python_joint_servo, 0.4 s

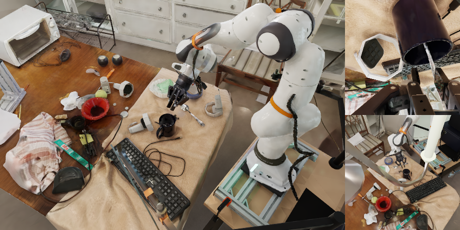R joints -35 9 31 -137 51 127 -118, 473 108 146, 0 70 -72, -96 20 20, 25. Camera -86 720 1139, 41 -46 -79, -75 -67 0
arm.servo_j([-0.617, 0.160, 0.543, -2.393, 0.898, 2.225, -2.051])
arm.gripper.move(0.025)

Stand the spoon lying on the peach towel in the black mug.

arm.servo_j([-0.576, 0.064, 0.529, -2.460, 0.782, 2.345, -1.617])
